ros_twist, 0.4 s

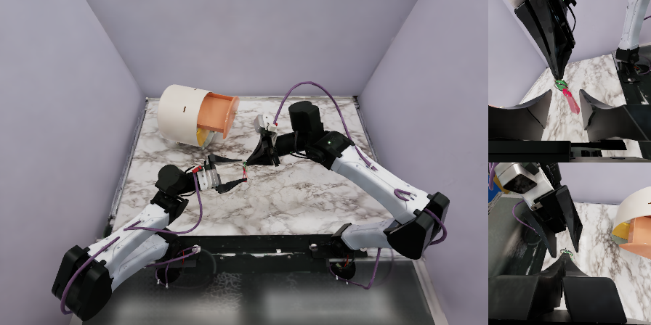R 207 22 298, -11 95 -28, 99 11 -2, 2. L 192 52 264, 19 -97 15, -91 -23 -35, 56. Camera -113 44 852, 49 -1 -87, -1 -100 0

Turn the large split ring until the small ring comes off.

right_twist: {linear: {x: 0.000, y: 0.000, z: 0.000}, angular: {x: 0.00, y: 0.00, z: 0.00}}
right_gripper: {position: 0.000}
left_twist: {linear: {x: 0.000, y: 0.000, z: -0.001}, angular: {x: 0.01, y: -0.03, z: 0.00}}
left_gripper: {position: 0.056}
